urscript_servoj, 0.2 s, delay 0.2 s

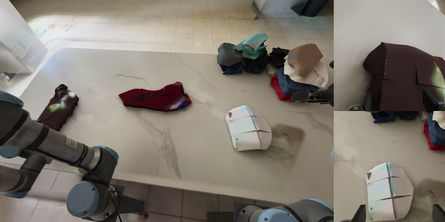R joints -71 -53 -111 -76 81 16, 380 -406 435, 50 0 -87, 1 -100 1, 87. L joints -3 -114 -138 17 56 -24, 313 838 67, 59 44 -68, 76 -1 65, 72. Camera 7 4 875, 54 11 -84, 13 -99 -4
servoj([-1.2357, -0.9302, -1.9458, -1.3350, 1.4055, 0.2723]) # right
rq_move(1) # right
servoj([-0.0606, -1.9949, -2.4011, 0.2898, 0.9798, -0.4190]) # left
rq_move(44) # left

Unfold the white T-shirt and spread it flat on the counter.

servoj([-0.0555, -1.8461, -2.3696, 0.0163, 1.0358, -0.3322]) # left
rq_move(1) # left
